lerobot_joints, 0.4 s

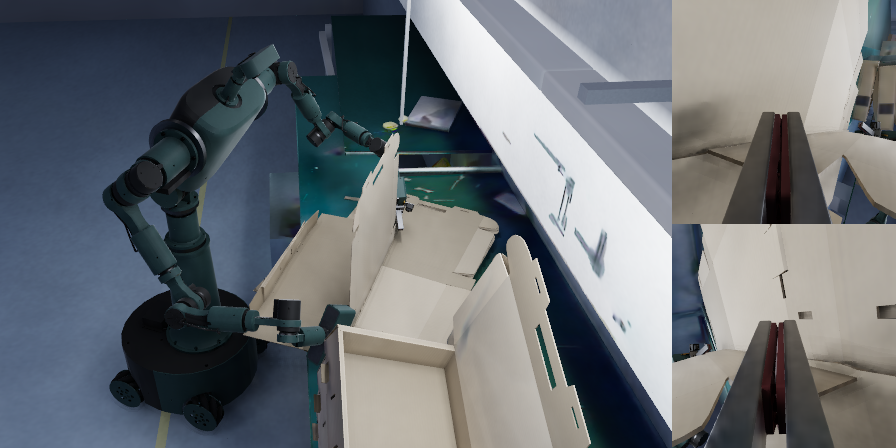R joints 163 -79 77 62 68 -71 -156, 535 -285 72, 34 78 -53, -22 -48 -85, 0. L joints -136 -60 125 -95 -71 42 -41, 518 244 70, 38 -76 -53, 23 -48 85, 0. Camera 910 -1477 1277, -28 78 -56, 94 34 0
{"right_j1.pos": 163.4, "right_j2.pos": -79.2, "right_j3.pos": 77.3, "right_j4.pos": 61.8, "right_j5.pos": 68.0, "right_j6.pos": -70.8, "right_j7.pos": -155.8, "right_grip.pos": 0, "left_j1.pos": -136.5, "left_j2.pos": -60.3, "left_j3.pos": 125.1, "left_j4.pos": -95.5, "left_j5.pos": -70.6, "left_j6.pos": 42.0, "left_j7.pos": -40.9, "left_grip.pos": 0}

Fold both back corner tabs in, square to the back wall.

{"right_j1.pos": 160.2, "right_j2.pos": -78.4, "right_j3.pos": 74.8, "right_j4.pos": 66.6, "right_j5.pos": 68.6, "right_j6.pos": -68.7, "right_j7.pos": -153.3, "right_grip.pos": 0, "left_j1.pos": -135.0, "left_j2.pos": -61.0, "left_j3.pos": 126.3, "left_j4.pos": -98.4, "left_j5.pos": -66.7, "left_j6.pos": 41.2, "left_j7.pos": -44.1, "left_grip.pos": 0}
